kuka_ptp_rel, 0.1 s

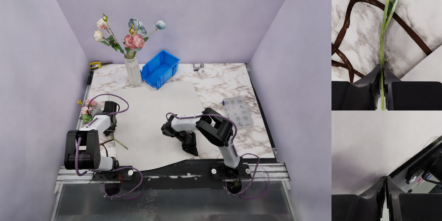R joints 58 121 71 -77 10 66, 101 -134 16, -18 -60 -78, -2 -79 61, 0. L joints 0 81 36 -32 -30 -49, 224 370 23, 19 51 -84, 81 -57 -16, 2. Camera -165 45 970, 49 -2 -87, -2 -100 1

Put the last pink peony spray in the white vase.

R: PTP_REL {A1 -0.01, A2 0.09, A3 -0.18, A4 0.13, A5 0.00, A6 0.00}
L: PTP_REL {A1 -0.09, A2 0.06, A3 0.05, A4 -0.06, A5 -0.02, A6 -0.12}
L: GRIP(0.0)
